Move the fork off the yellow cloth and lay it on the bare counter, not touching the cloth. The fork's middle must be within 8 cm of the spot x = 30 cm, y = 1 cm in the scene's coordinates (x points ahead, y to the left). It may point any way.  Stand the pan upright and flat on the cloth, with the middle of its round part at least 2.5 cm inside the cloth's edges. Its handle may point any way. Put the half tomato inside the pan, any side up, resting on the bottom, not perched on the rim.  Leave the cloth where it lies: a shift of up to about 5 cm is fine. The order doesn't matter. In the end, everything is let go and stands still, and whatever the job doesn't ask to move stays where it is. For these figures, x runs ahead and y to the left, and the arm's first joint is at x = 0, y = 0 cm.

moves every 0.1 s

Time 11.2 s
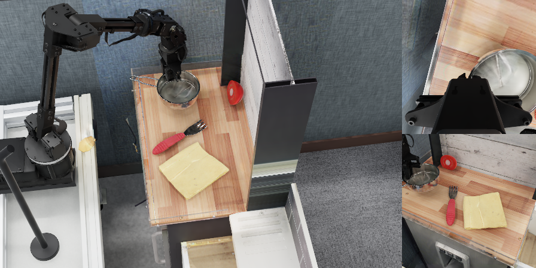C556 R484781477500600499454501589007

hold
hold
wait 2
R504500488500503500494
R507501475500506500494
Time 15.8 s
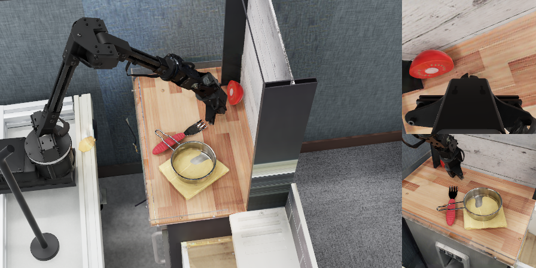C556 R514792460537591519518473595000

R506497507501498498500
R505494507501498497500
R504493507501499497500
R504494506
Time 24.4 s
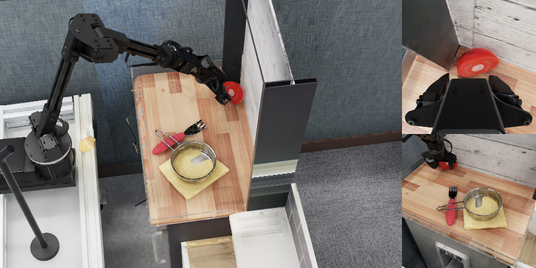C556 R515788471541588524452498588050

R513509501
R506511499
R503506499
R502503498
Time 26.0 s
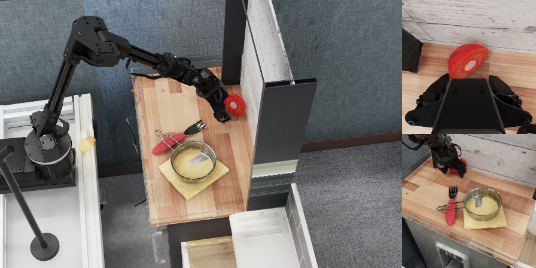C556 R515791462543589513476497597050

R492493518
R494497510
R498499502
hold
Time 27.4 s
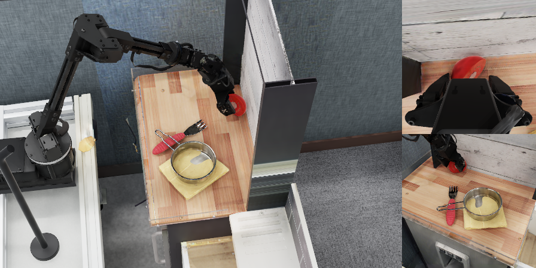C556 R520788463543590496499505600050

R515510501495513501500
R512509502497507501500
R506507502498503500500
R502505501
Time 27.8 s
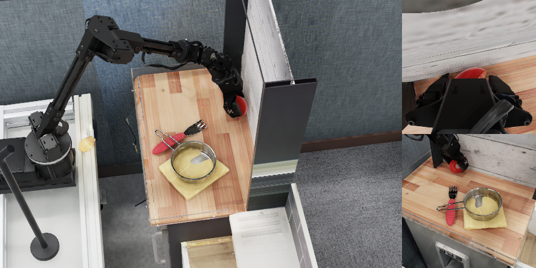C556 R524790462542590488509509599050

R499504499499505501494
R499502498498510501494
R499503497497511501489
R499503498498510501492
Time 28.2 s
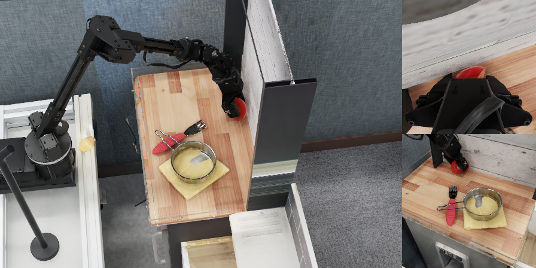C556 R523790461539590480522512597040

R499503500499506501460
R499502501499501500462
R500503501500500500470
R500503502500500500471
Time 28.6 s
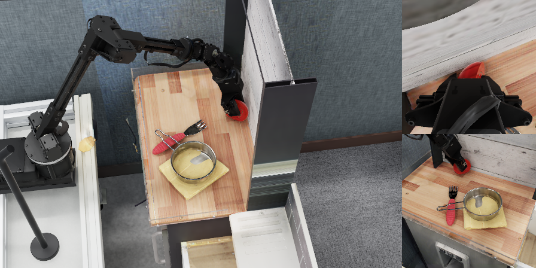C556 R523790461539590478526513596030

R499503502500500501471
R500495501
R500487501
R500475501
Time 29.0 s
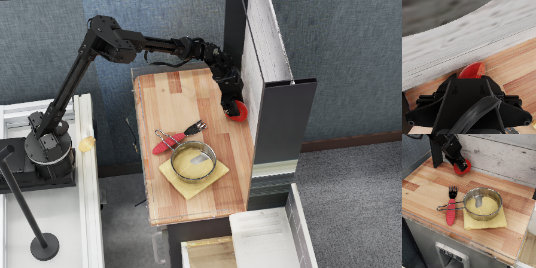C556 R523790460537590476526515595030

R500468502
R502466503
R502471503
R501484502
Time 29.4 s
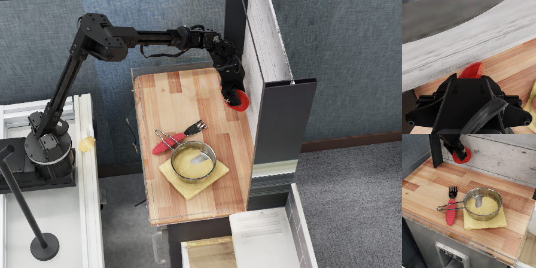C556 R523779460537590476526515595030

R500492502
R500497502
R499498501
R500498502
R500498502
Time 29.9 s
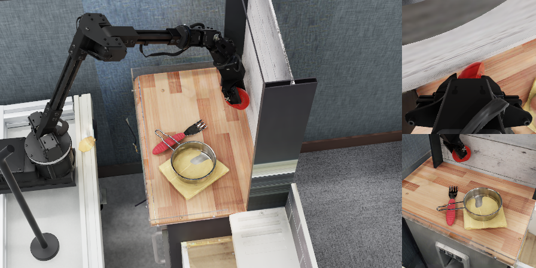C556 R523778460537590476526514595030

R500498501
R500498501
hold
hold
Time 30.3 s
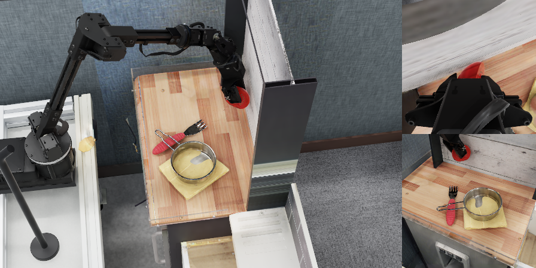C556 R523778460537590477526514596030

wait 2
R493501489501499500490
R486500479
R476499462503500499490
R470500452505501498490
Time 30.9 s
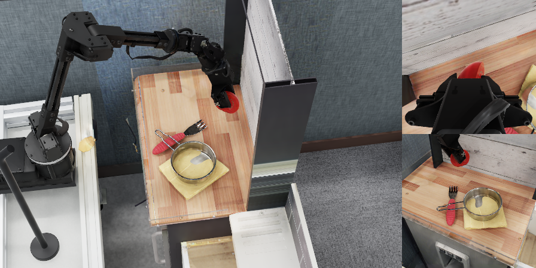C556 R515777455538591482523510597030

R468499442505502498490
R469498441505502498490
R468500441505502498490
R468501442506504498490
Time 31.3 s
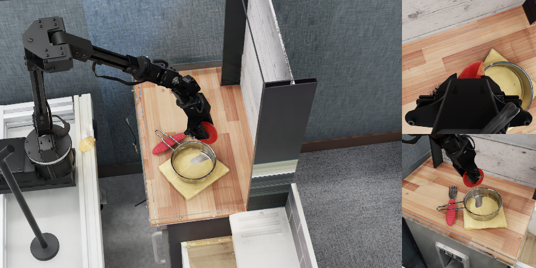C556 R505777437540591488521504598030

R476518456504504499490
R485532470502504499490
R491533484501503501490
R492529491500503503490
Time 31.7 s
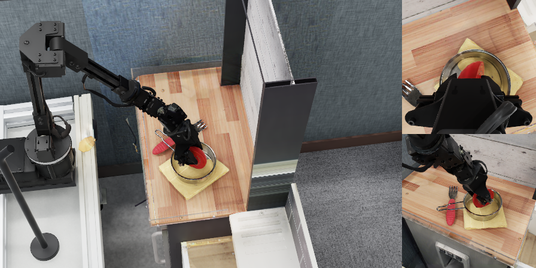C556 R499785425544589490523499597030

R496515496
R496509498
R497505498
R497504499
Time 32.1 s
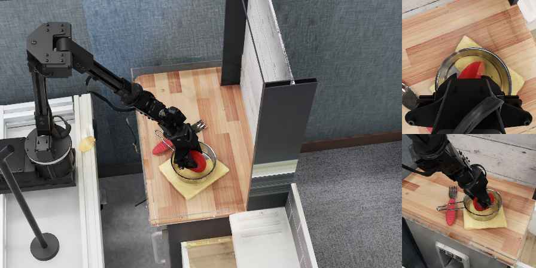C556 R499787424543590489524500597030

R497504499
R497504499
R498503499
R499502499
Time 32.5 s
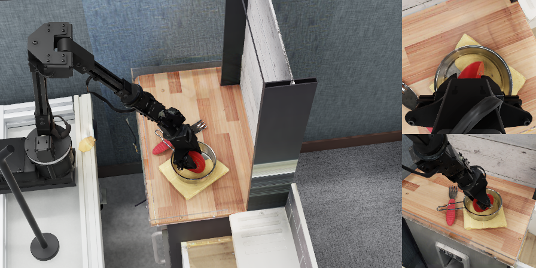C556 R498788424543590490524500597030

hold
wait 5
R499500500500500500514
R499500499500500500512
R500500500500500500510
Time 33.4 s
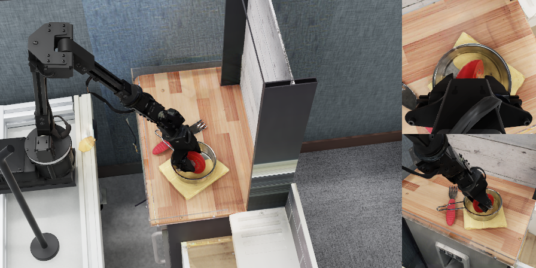C556 R498788424542590490525500597040

hold
R499493501
R497489501
R493479502
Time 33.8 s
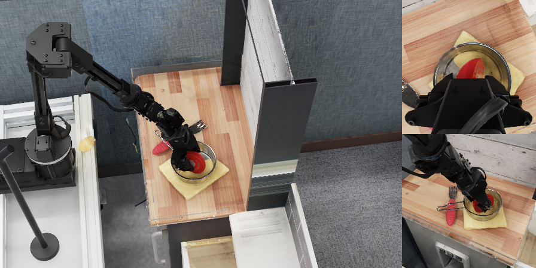C556 R497787424541591490525499597040

R491470502
R492460503
R494455502
R499459503
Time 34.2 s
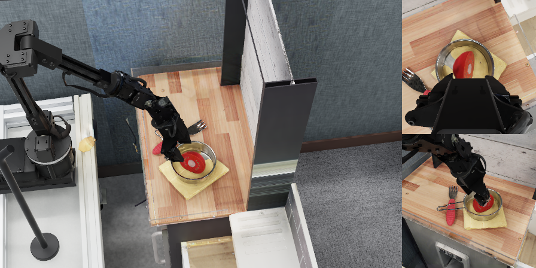C556 R492774423539591488527501596040

R503465503501498497500
R503479503
R502490503
R501496502
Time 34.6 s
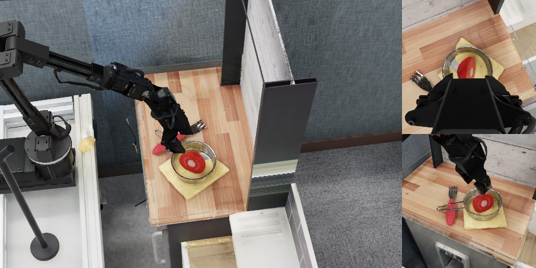C556 R493768423541591490526500597040

R501496502
R500496502
R500496501
R501497502
R501498501
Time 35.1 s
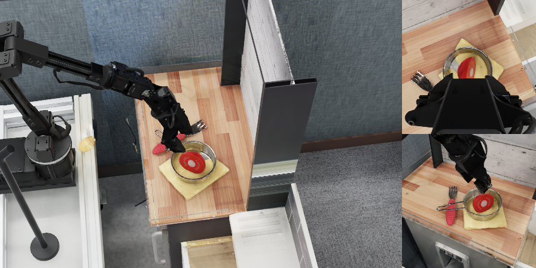C556 R493768424541591490526499597040

hold
hold
hold
hold
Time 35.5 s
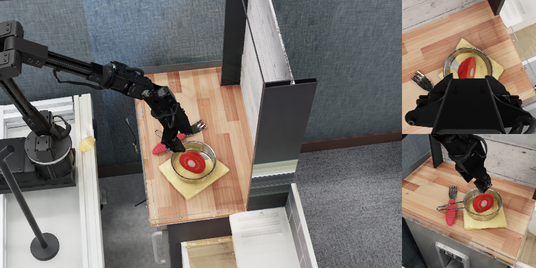C556 R493767424541591490526499597040

hold
hold
hold
hold
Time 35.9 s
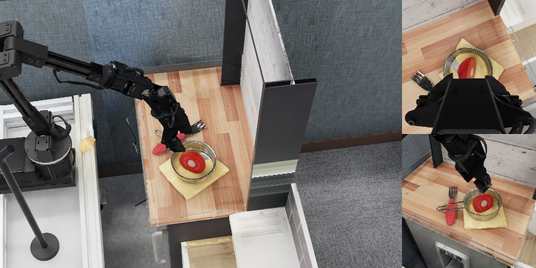C556 R493767424541591490525499597040

hold
hold
hold
hold
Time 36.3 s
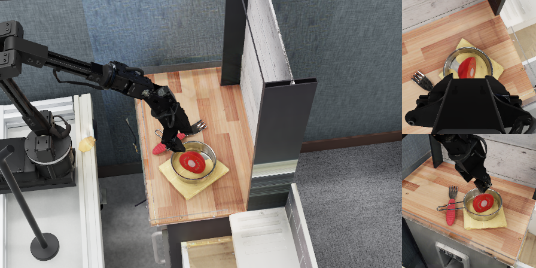C556 R493767424541591490525500597040

done
